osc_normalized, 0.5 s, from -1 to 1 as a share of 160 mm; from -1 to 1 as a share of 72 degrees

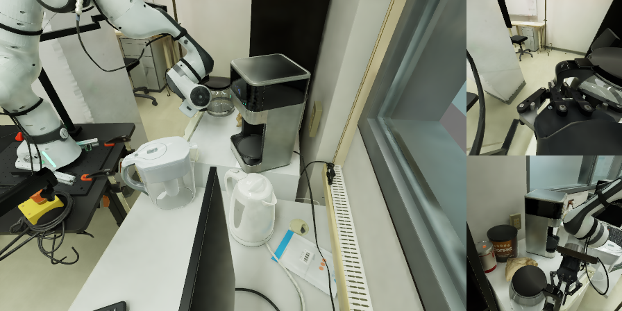R 501 328 95, -19 87 -46, 98 21 0, 19. Camera 669 -717 645, 1 75 -66, 100 -1 0

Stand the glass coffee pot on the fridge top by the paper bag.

[-0.002, 0.002, 0.002, -0.003, 0.001, 0.000, 0.19]
